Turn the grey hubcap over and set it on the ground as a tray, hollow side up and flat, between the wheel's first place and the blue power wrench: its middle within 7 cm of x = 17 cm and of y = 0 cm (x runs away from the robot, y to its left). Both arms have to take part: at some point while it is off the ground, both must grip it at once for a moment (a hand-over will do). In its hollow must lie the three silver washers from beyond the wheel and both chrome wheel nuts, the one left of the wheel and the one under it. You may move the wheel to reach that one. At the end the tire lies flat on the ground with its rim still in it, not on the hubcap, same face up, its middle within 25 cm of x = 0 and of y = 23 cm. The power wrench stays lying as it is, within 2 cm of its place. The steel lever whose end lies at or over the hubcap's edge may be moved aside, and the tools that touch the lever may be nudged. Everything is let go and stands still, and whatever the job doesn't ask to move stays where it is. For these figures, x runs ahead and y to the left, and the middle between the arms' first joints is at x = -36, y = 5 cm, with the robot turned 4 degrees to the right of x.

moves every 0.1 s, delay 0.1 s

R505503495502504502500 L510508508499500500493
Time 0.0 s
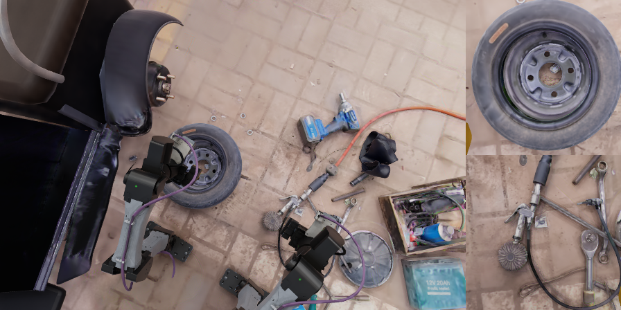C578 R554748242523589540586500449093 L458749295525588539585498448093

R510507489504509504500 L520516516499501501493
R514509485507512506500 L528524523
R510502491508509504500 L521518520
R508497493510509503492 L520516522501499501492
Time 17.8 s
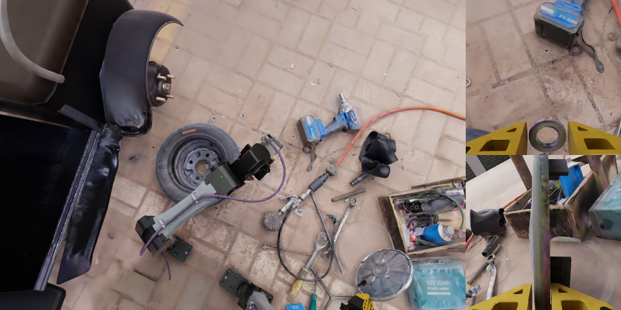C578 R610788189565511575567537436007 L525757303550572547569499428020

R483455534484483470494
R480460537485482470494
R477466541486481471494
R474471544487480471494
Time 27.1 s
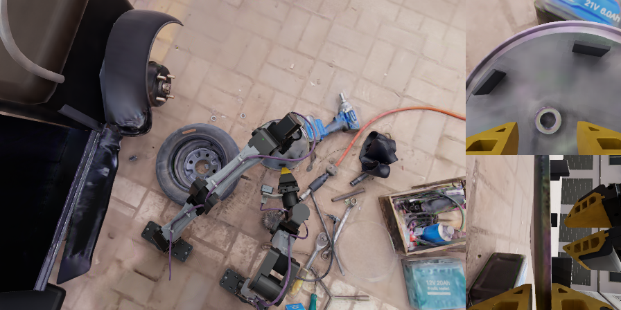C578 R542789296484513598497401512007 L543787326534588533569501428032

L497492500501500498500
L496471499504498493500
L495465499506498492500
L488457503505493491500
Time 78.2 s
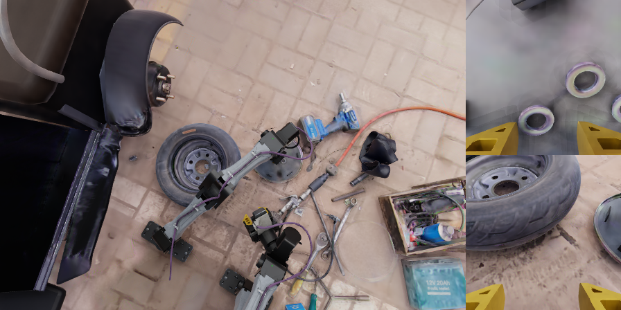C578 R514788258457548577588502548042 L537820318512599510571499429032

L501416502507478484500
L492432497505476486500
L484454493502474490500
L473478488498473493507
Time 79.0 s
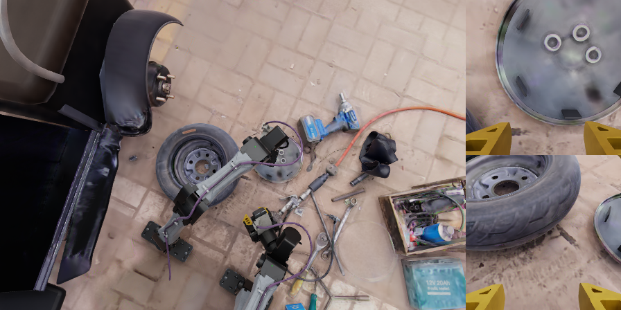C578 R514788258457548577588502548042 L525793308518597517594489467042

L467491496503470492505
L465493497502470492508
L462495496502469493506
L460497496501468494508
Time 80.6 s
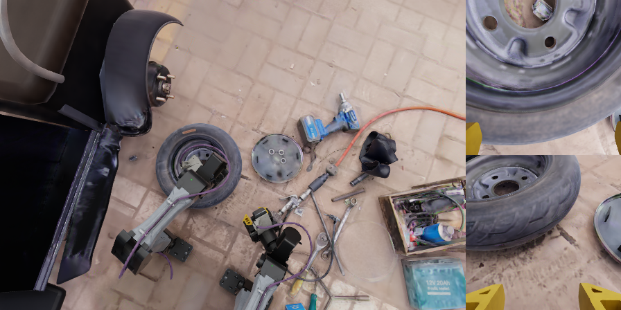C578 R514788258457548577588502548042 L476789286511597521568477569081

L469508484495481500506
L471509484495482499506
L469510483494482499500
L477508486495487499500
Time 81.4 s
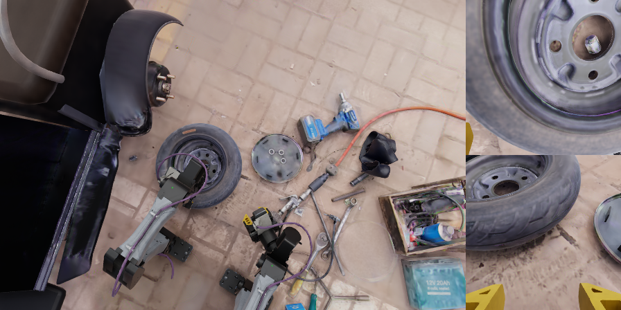C578 R514788258457548577588502548042 L462789280506598520544480587091

L486508489496492499500
L487509489495493499500
L487509489495493500500
L487509489495493500500
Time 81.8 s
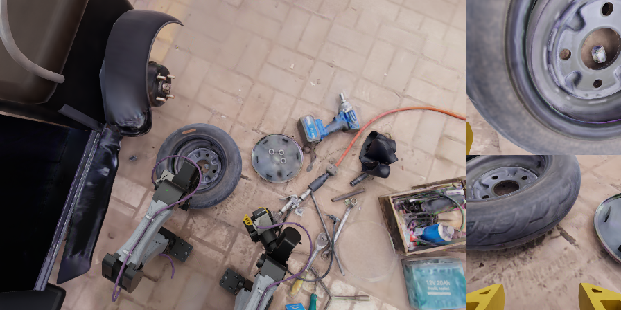C578 R514788258457548577588502548042 L458789279506598519538480590091

L490509489496494500500
L492509491496496500500
L494509492497497500500
L495509493497497500500
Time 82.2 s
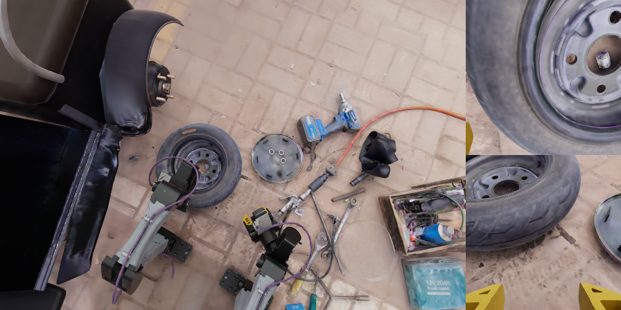C578 R514788258457548577588502548042 L457789278505598518535481592091

L495509493497498500500
L495508494497498500500
L496506496498498500500
L498503498
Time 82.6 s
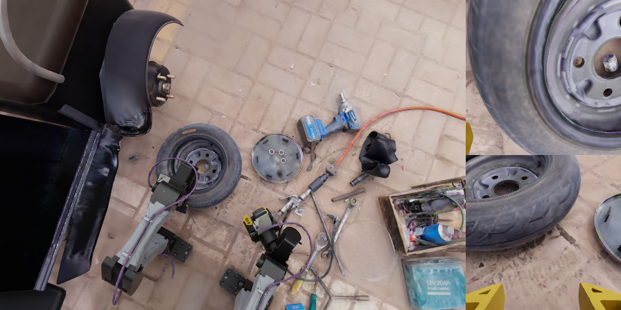C578 R514788258457548577588502548042 L456791277505599516534483593091

L500502499
hold
hold
hold
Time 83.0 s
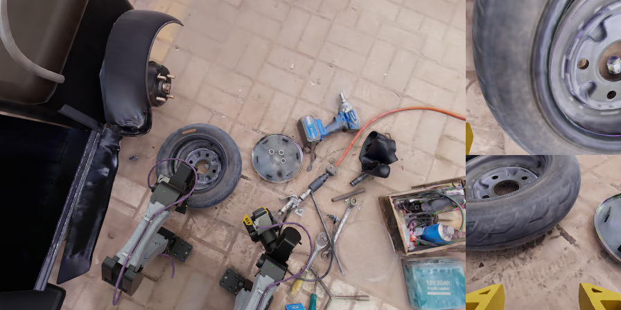C578 R514788258457548577588502548042 L455792276505599516533484593091

hold
L493513498
L487526496
L487525498
L496523504503503499500
L504520510505504498500
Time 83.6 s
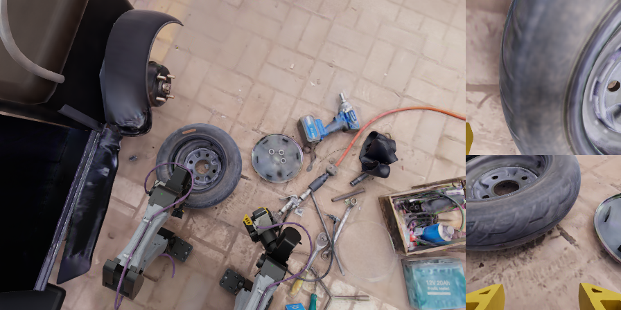C578 R514788258457548577588502548042 L450799272503599511530488595091

L505517511504504498500
L505515511504503498500
L505513512505503498500
L504515509503503499500
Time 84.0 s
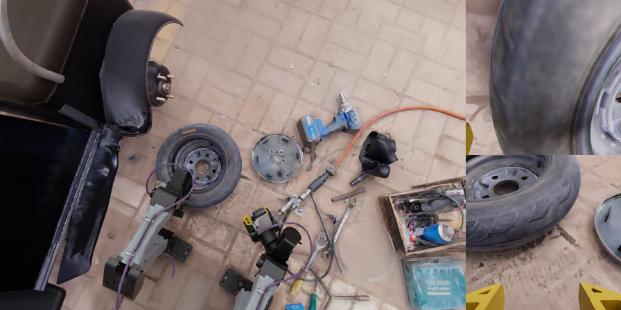C578 R514788258457548577588502548042 L451805273504599513531486594091

L504511508503503499500
L504509509503502499500
L503509509503502499500
L503510508502502500500
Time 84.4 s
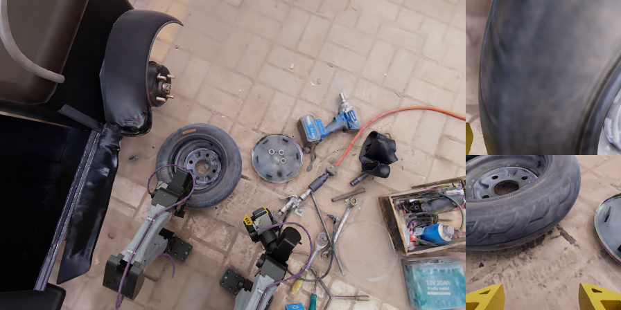C578 R514788258457548577588502548042 L451809273505599514531485594091

L503510507
L503510507
L503509507
L503506507502502500500
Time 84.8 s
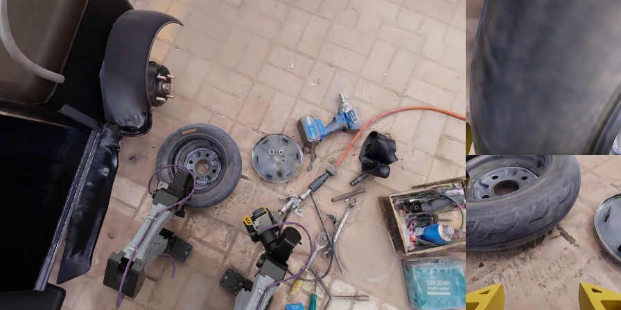C578 R514788258457548577588502548042 L451812273505599514531485594091

L503503506
L502502506
L502502505
L502502505501502500460
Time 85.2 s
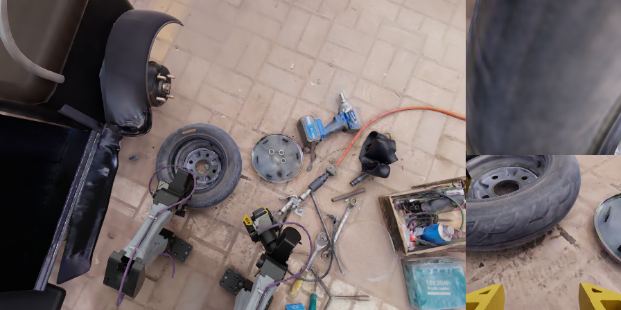C578 R514788258457548577588502548042 L451812273505599515531484594091

L502502504501502500460
L502500505502502500460
L502500505502502500460
L502500505502502500460
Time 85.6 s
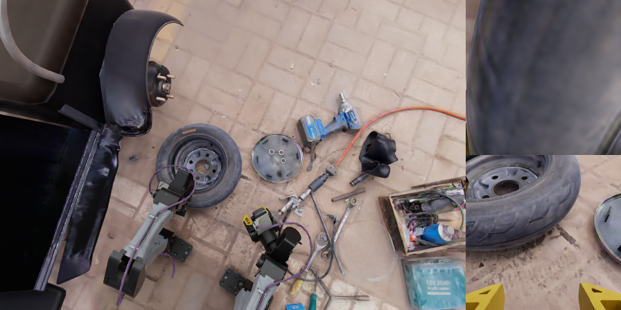C578 R514788258457548577588502548042 L451813273505599514531486594081

L502500505
L502500505
L502500505
L502500505
L502500505
L502500505
L502500505
L502500505
L502500505
L502500505
L502500505
L502500505
L502500505
L504491511504501499490
L506482516505501498490
L509475524507500497490
L511467531510500497490
L514462540512500496490
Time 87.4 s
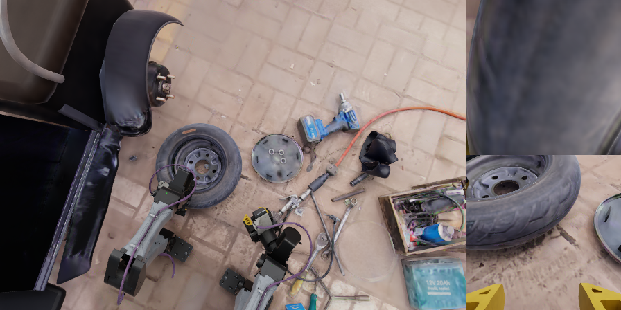C578 R514788258457548577588502548042 L451812273504599512531488594081

L517457548515500494490
L521451558517500493490
L520453558520499492490
L520455557523499492490
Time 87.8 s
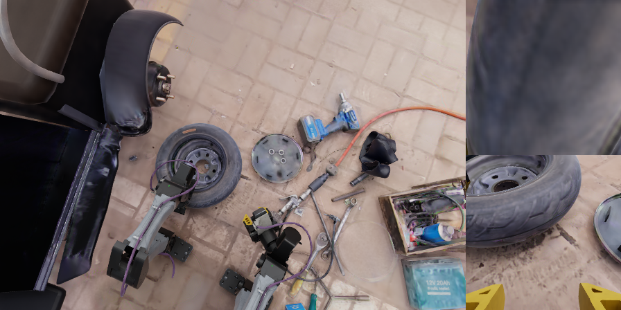C578 R514788258457548577588502548042 L451810273500600501533499594079

L520458557526498491490
L520459557526498491490
L520459557526498491490
L520459557526498491490
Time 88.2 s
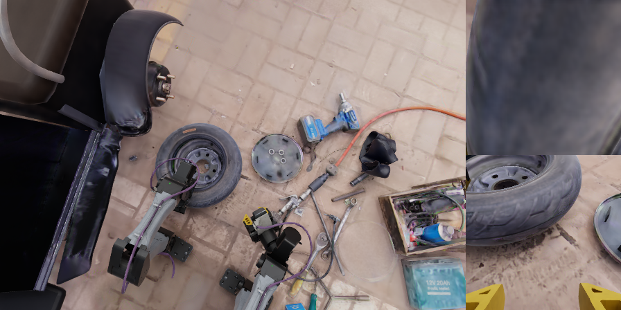C578 R514788258457548577588502548042 L451810273500600501533499594078

L523453567526498491490
L523456566526498491490
L522460564527498491490
L524462572528498490490
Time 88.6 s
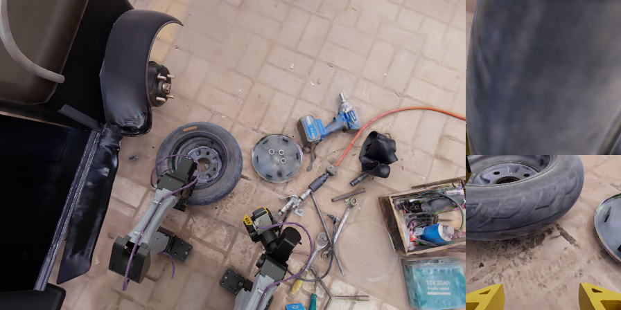C578 R514788258457548577588502548042 L452807275500600500534500594078

L523463569527498490490
L523464568527498490490
L521466564528498490490
L524463572528498490490
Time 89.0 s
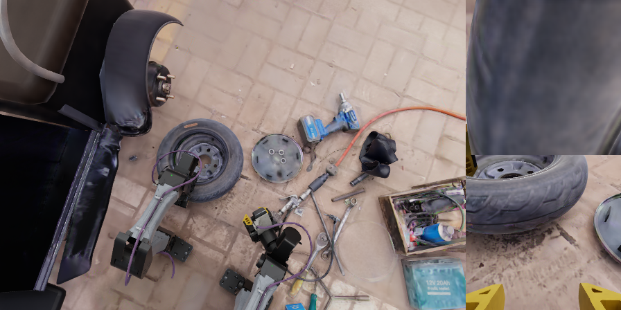C578 R514788258457548577588502548042 L453805278500600500533500594078

L523463571527498491490
L523464570528498490490
L521467564528498490490
L524467573527498491490
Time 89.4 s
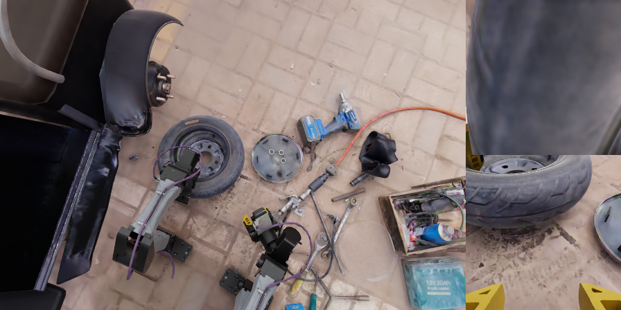C578 R514788258457548577588502548042 L455804281500600500533500594078

L523467572527498491490
L523468570528498491490
L520470563528498490490
L522469571527498491490
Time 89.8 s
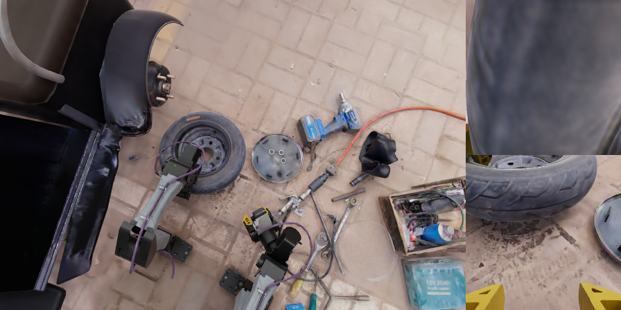C578 R514788258457548577588502548042 L456804285500600500533500594077

L522469570526498491490
L522469569527498491490
L520470563527498491490
L518470559526498491490
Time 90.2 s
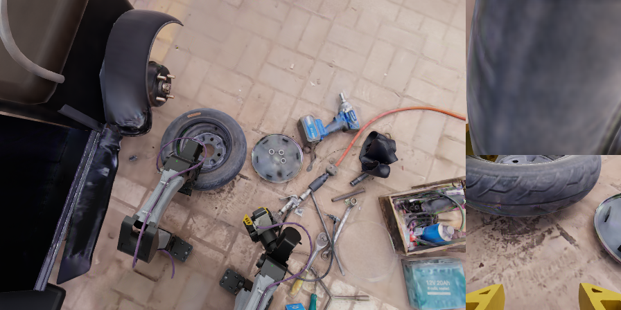C578 R514788258457548577588502548042 L457804289501600500533500594077

L522470571526498491490
L522470571526498491490
L522470569526499491490
L524470576526499491490
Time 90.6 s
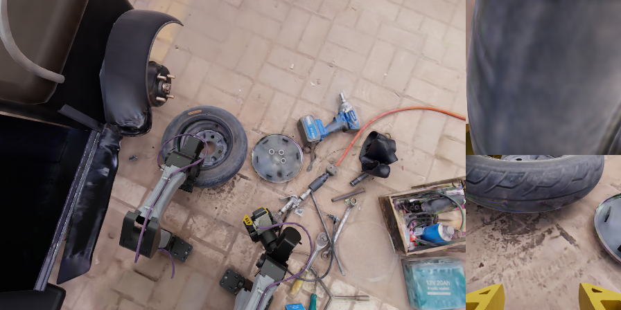C578 R514788258457548577588502548042 L458804292501600500533500594077

L522469570526499492490
L521470567526499492490
L519471561526499491490
L522470570525499492490
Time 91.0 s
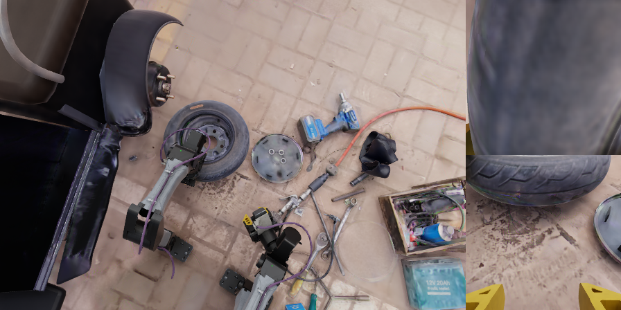C578 R514788258457548577588502548042 L460804297501600501533499594077

L521470569525499492490
L521470567525499492490
L523471574526499491490
L520470567525499492490
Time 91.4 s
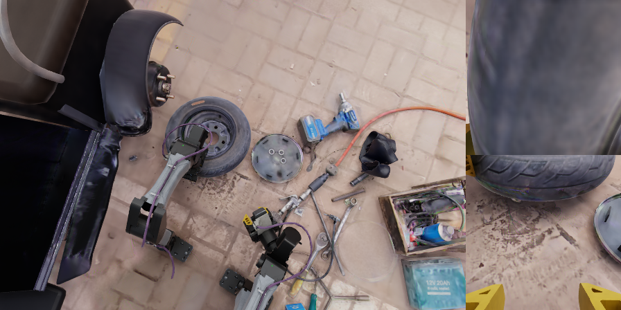C578 R514788258457548577588502548042 L462804301501600501533499594076

L519470564525499492490
L518470559525499492490
L521469568524499492490
L521469568524499492490
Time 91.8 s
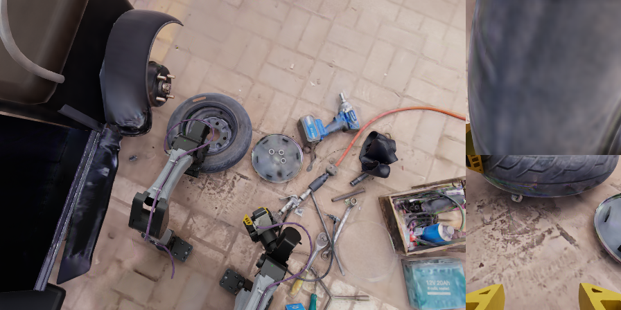C578 R514788258457548577588502548042 L463804305501600500533499594076

L520470565525499492490
L522471571525499492490
L519470564524499492490
L518471563524499492490
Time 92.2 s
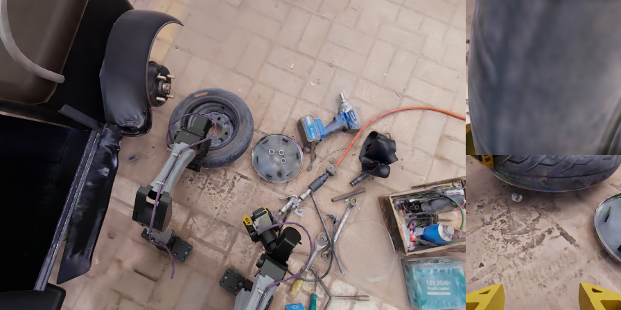C578 R514788258457548577588502548042 L466804312501600500533499594075

L521472571524499492490
L519472566523499493460
L526473577523501492460
L525475570525501492460
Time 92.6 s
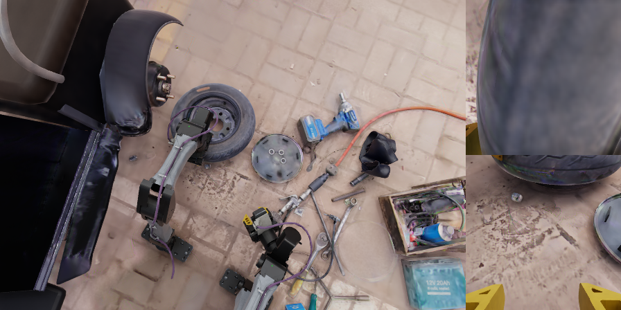C578 R514788258457548577588502548042 L466803316500600499531500595072

L522474565525501492460
L523474566525501492490
L525472572524501493490
L524473571525501492490
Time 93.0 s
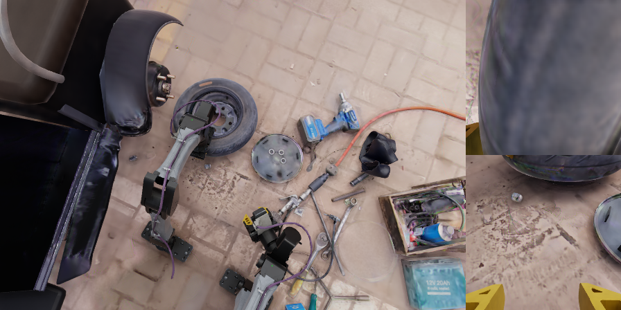C578 R514788258457548577588502548042 L468804321500600499531501595071

L522476566526501492490
L521476562526501492490
L521475563524501493490
L521481562523501493490
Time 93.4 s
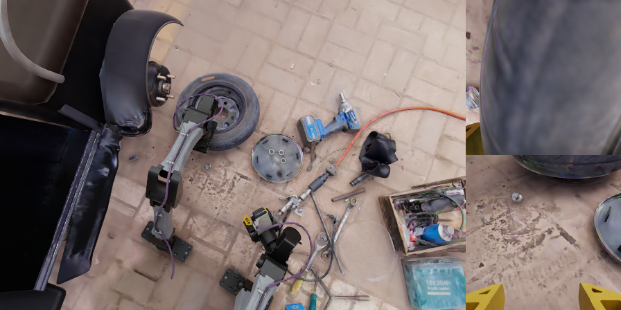C578 R514788258457548577588502548042 L470805327501600499531501595070

L520488560523501493490
L516490549522501494490
L513491539520501495490
L508491526518501495490
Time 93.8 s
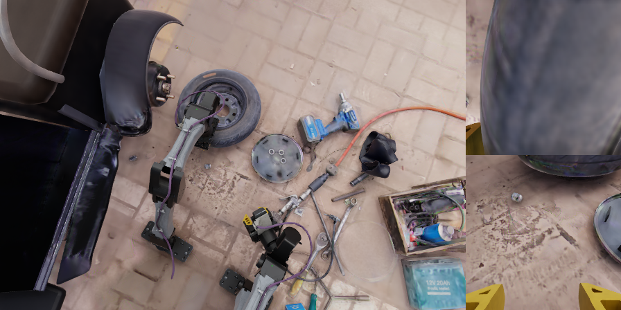C578 R514788258457548577588502548042 L471806330501600499531501595070

L504493513516501496490
L504492514516501496490
L502490505513501497490
L499491498510501498490
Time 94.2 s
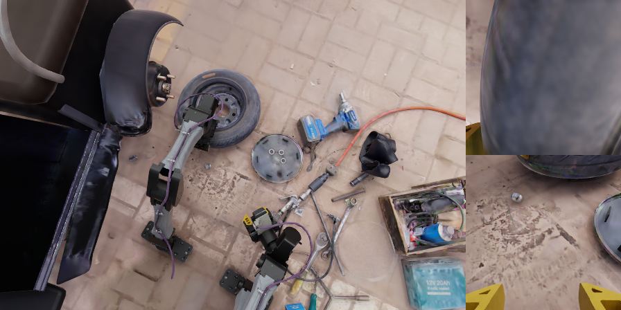C578 R514788258457548577588502548042 L471808330503600503530496595069

L498492493509501499490
L498497494506501500490
L498500495504501501490
L497503495
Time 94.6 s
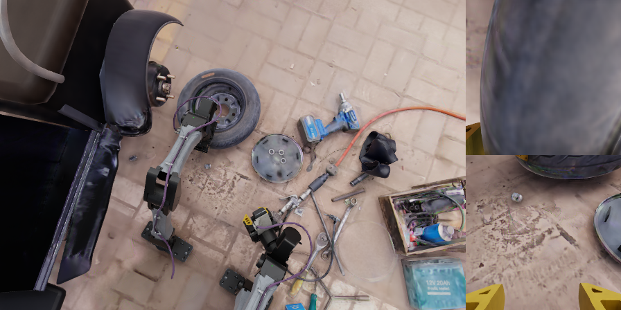C578 R514788258457548577588502548042 L471808329504600507530492595069

L497506496
L497509496501501502490
L497511496
L498514496
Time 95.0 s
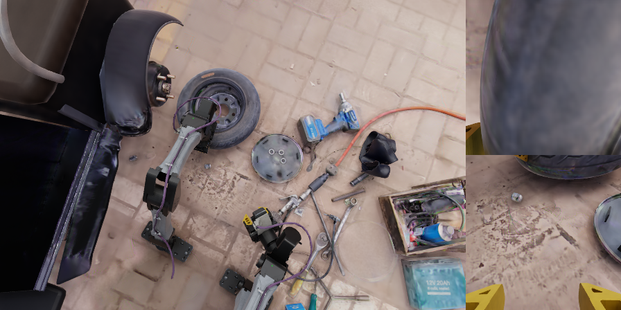C578 R514788258457548577588502548042 L471808329505600508530491595069

L498516496499501502490
L498516496
L497516496
L498516495
L498516495
L499516495
L499516495
L498516496
L497516496
L497516496
L498516496
L498515496
L498515496
L497515496
R491502510496495495500 L497516496499501502514
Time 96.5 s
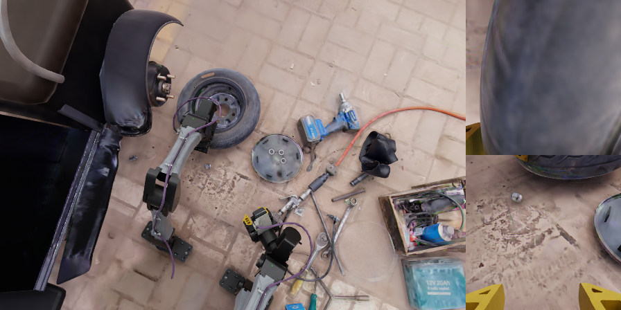C578 R514788258457548577588502548042 L471808329505600509530490595069

R482505519493490490500 L497515496499501502513
R480505524492488487500 L497500495498501503511
R486504523493491486500 L495480487495501503500
R490505520493493486500 L494463486495501503500
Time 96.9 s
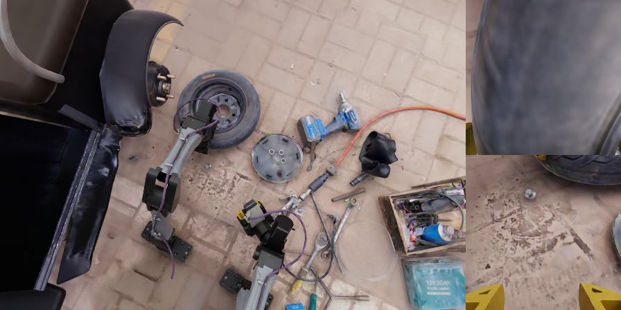C578 R507789263452555569581499558042 L471810330506599512530486594081

R494506514494495489500 L494461486495501503500
R490507517492493487500 L485457479497502506500
R486508521490490484500 L475458470497504509500
R488506518492492487500 L476466469495504509500
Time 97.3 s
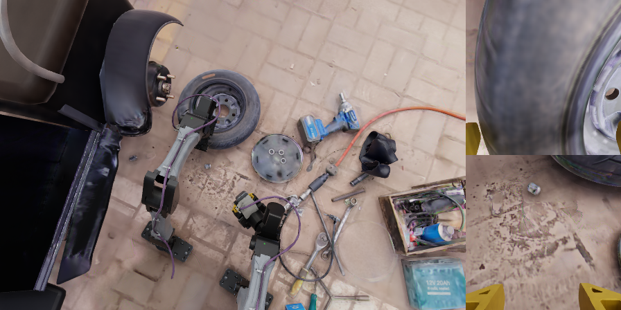C578 R502790269453564561576494565042 L471802332505598517530483594081

R491508515492493487500 L467483461494505513493
R492510512491493487500 L459502455492506517493
R489509516491491486500 L452512451492507519500
R486509517491490486500 L450509458495507519494
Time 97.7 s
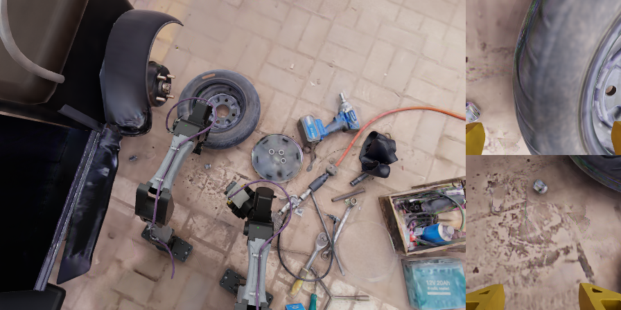C578 R497791275455573552568491573042 L464797326497598521536482591075

R487510515491490486500 L449506465499508519494
R488511515490490486500 L450504467501508519500
R487511515490490485500 L451505467501509520495
R487511514489490485500 L451506469501509520495
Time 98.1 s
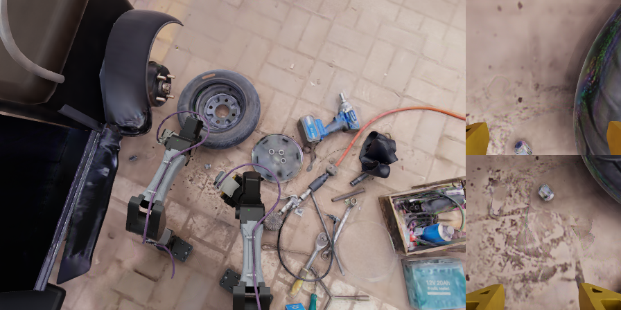C578 R491793283458580542558488581042 L451800317483595525545485588069

R488511513489490485500 L452506470500509520500
R488512512489489485500 L451507470500509520494
R489513510488489485500 L451507471500509520494
R489514509488489485500 L453507471500509520500
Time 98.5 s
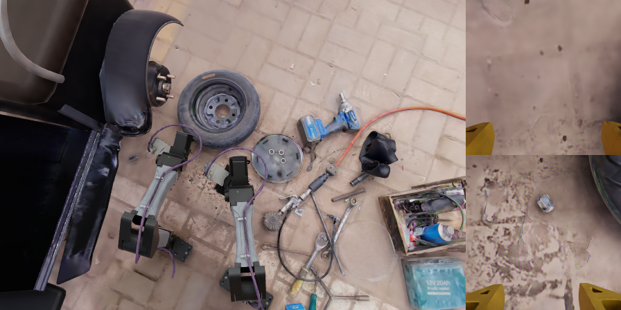C578 R485794291464588531545487588042 L436804309469589535555487583060

R488514509487489484500 L453506473501509520494
R487515510487488483500 L453507475501509520494
R489514507487489484500 L459506478500508518500
R490516504486489484500 L459506486499508517500
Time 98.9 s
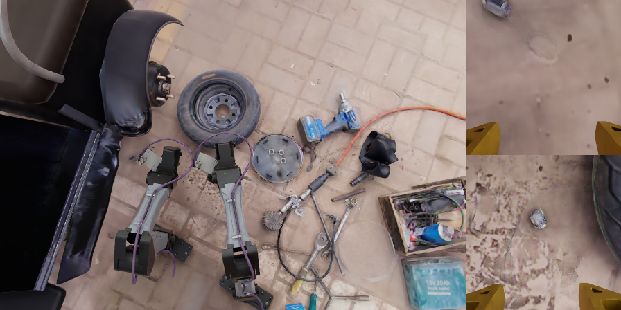C578 R478795300472593523533487593042 L422807302458580543561490578055

R492517503485489483500 L457506492499508517500
R494516501486490484500 L461506494498507515500
R496518496486491485500 L466505507497507511500
R499519490486492486500 L472503521497506507500
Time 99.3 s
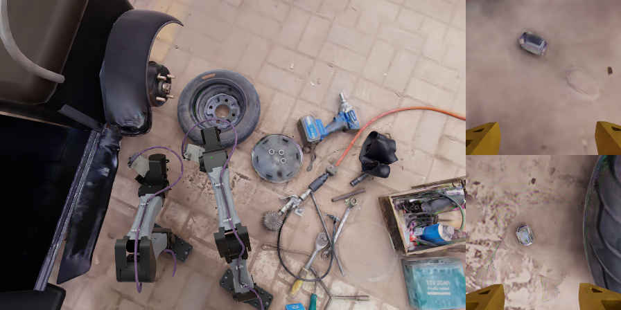C578 R473796306479597516524489596042 L411809301451573547565495576055

R501518492487492487500 L473506527496505504500
R502517490488493489500 L482506525495506502500
R503524488488494490500 L493499520498506500500
R504529485488495490500 L501497513499506499500
